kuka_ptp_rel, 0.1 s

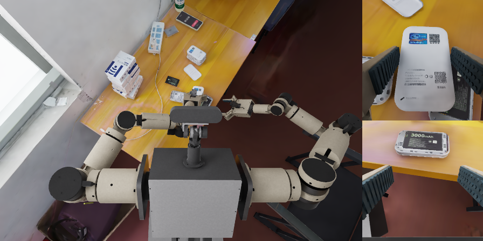R joints 11 47 18 -95 85 41 -27, 421 -183 44, 29 68 -67, 92 -39 0, 75. L joints -42 117 24 -59 -53 58 -99, 503 -52 45, 64 -24 -73, -19 -97 15, 63. Camera -20 50 1215, 30 -1 -95, 0 -100 1

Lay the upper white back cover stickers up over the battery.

R: GRIP(75.4)
L: PTP_REL {A1 1.08, A2 0.82, A3 0.65, A4 -0.80, A5 2.84, A6 -0.07, A7 2.12}
L: GRIP(59.6)
